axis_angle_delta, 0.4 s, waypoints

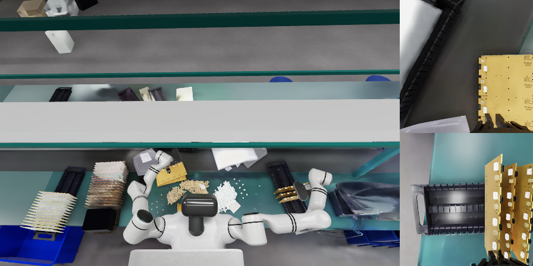R 229 -650 152, 5 -23 -97, 98 21 0, 7. L 430 227 57, 21 8 -97, -90 -38 -23, 13. Camera -126 -41 1346, 55 3 -83, 2 -100 -3

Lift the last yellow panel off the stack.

right position: 0.4 -0.7 -0.6; rotation: -0.12 -0.16 -0.98 0.1; gripper: 0.0
left position: 0.0 0.0 0.0; rotation: -0.10 -0.50 -0.86 0.1; gripper: 1.2
